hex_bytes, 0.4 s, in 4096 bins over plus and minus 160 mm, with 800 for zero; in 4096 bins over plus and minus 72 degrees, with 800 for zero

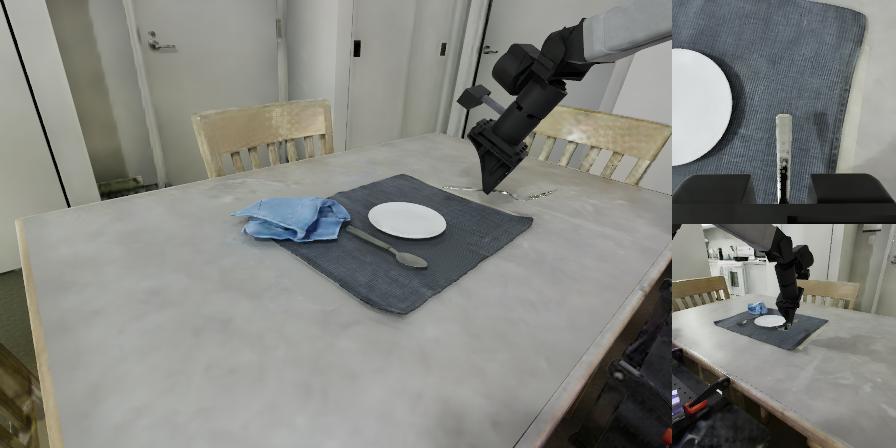R 303 249 637, -38 89 27, 58 0 82, 8. Camera 314, 2 47 88, 100 -5 0

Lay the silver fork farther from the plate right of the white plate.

98E6B98FA7B9845895FFF
